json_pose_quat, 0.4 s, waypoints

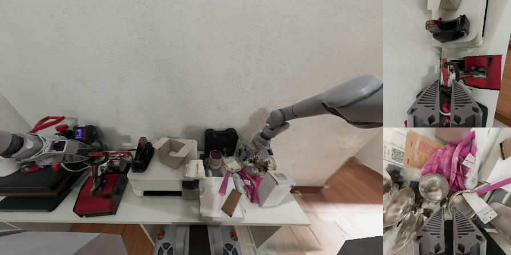R 444 -314 76, 15 26 -95, -33 92 20, 27. L 268 527 313, 64 5 -77, -77 -5 -64, 36. Base. Camera -115 25 703, 84 2 -54, 1 -100 -1
{"right": {"position": [0.444, -0.314, 0.076], "rotation": [0.097, -0.157, 0.976, 0.118], "gripper": 0.027}, "left": {"position": [0.268, 0.527, 0.313], "rotation": [0.251, -0.689, 0.640, -0.229], "gripper": 0.036}, "base": [0.000, 0.000, 0.000]}

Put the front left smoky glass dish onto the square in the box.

{"right": {"position": [0.444, -0.312, 0.069], "rotation": [0.097, -0.157, 0.976, 0.119], "gripper": 0.026}, "left": {"position": [0.267, 0.527, 0.313], "rotation": [0.252, -0.689, 0.640, -0.229], "gripper": 0.037}}
